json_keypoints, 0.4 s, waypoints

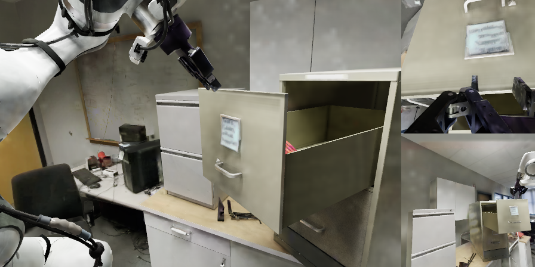R 302 -272 761, 47 -40 -79, 66 75 1, 48. Camera -168 -547 789, 80 54 -26, 54 -84 -5
{"arm": {"points": [245.4, -223.9, 855.7, 279.6, -297.2, 760.8, 324.4, -245.9, 761.7]}}

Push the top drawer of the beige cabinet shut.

{"arm": {"points": [238.2, -234.2, 815.7, 286.2, -301.1, 723.2, 319.3, -249.3, 723.4]}}
